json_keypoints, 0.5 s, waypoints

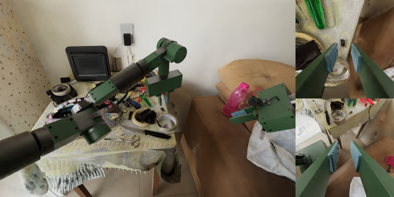R 474 -304 145, 32 55 -77, 87 -50 0, 24. L 657 -72 61, 11 -7 -99, 35 -93 11, 28. Base. Head 0 40. Camera 135 1 509, 77 0 -64, 1 -100 0
{"right": {"points": [435.6, -370.6, 237.0, 454.9, -293.4, 144.4, 493.3, -315.4, 144.6]}, "left": {"points": [644.2, -63.0, 179.5, 665.8, -94.5, 63.1, 648.9, -49.4, 57.9]}, "base": [0.0, 0.0, 0.000], "head": [0.001, 0.696]}

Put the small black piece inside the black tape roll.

{"right": {"points": [435.8, -372.2, 236.9, 455.4, -295.5, 144.2, 493.4, -317.4, 144.5]}, "left": {"points": [643.6, -62.1, 155.6, 664.4, -93.3, 39.0, 647.2, -47.2, 34.1]}, "head": [0.000, 0.695]}
